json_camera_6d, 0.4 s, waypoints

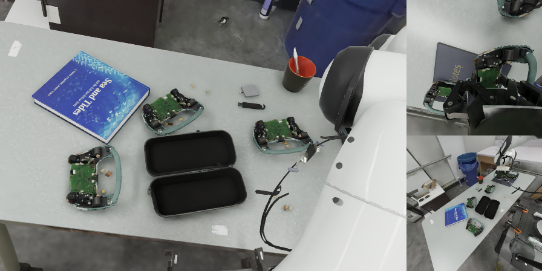R 466 -4 1088, -9 49 87, -32 -84 44, 68. Camera 888, 18 -54 -82
{"arm": {"position": [0.466, -0.004, 1.088], "rotation": [-0.943, 0.237, -0.233, -0.320, -0.838, 0.443], "gripper": 0.068}}

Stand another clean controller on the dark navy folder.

{"arm": {"position": [0.501, -0.019, 1.122], "rotation": [-0.996, 0.022, -0.086, -0.064, -0.854, 0.517], "gripper": 0.028}}
